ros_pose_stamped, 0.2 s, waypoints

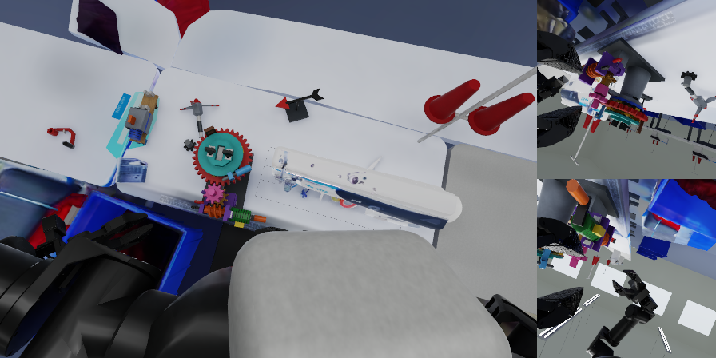R 135 84 171, -5 100 1, -38 -2 92, 46. L 100 367 187, 68 -67 -31, 44 3 90, 48. Camera 149 58 863, 20 5 -98, 24 -97 0
right_pose: {position: {x: 0.1351, y: 0.0840, z: 0.1713}, orientation: {x: -0.153, y: 0.688, z: 0.699, w: 0.121}}
right_gripper: {position: 0.0460}
left_pose: {position: {x: 0.1003, y: 0.3672, z: 0.1871}, orientation: {x: 0.683, y: 0.434, z: 0.133, w: 0.573}}
left_gripper: {position: 0.0479}

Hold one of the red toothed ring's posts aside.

right_pose: {position: {x: 0.1334, y: 0.0736, z: 0.2029}, orientation: {x: -0.326, y: 0.684, z: 0.638, w: 0.138}}
left_pose: {position: {x: 0.1004, y: 0.3672, z: 0.1871}, orientation: {x: 0.682, y: 0.434, z: 0.133, w: 0.573}}
left_gripper: {position: 0.0483}
